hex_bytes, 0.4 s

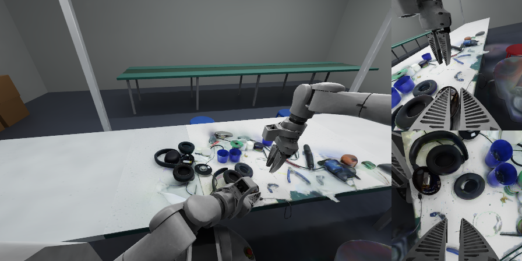R 334 499 523, -13 99 4, 3 -4 100, 29. L 225 508 402, 70 45 56, 50 25 -83, 21. Base. Camera 578, 0 51 86, 100 0 0

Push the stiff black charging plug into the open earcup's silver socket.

7E67C687D85F704640D088047F2800808807802D52800800800
